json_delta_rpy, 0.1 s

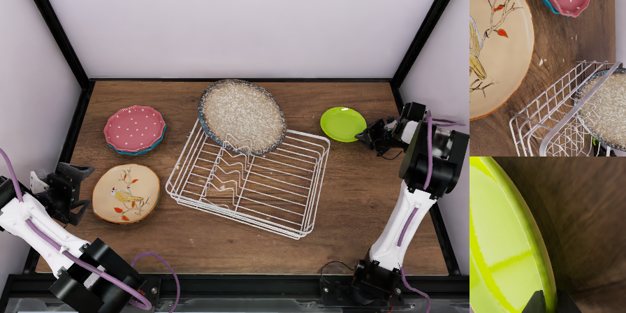R 482 -394 19, 55 44 -71, -55 -45 -70, 4. L 201 366 208, 70 -35 -63, 57 -26 78, 87. Camera -178 7 935, 54 1 -84, 0 -100 -1

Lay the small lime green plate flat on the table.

{"right": {"position": {"x": -0.2, "y": 0.2, "z": -2.6}, "rotation": {"roll": 0.0, "pitch": 0.0, "yaw": -0.2}, "grip": 0.00}, "left": {"grip": 1.00}}
